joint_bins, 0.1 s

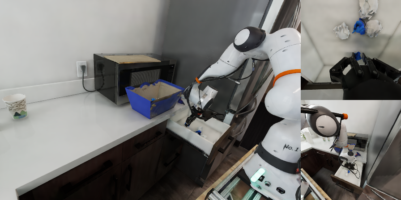R joints -33 48 16 -122 47 182 -82, 517 -190 -116, 25 7 -96, -17 98 3, 34. Camera -27 661 496, 70 -57 -43, -58 -80 13

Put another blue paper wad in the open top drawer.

127 128 129 128 128 128 127 143
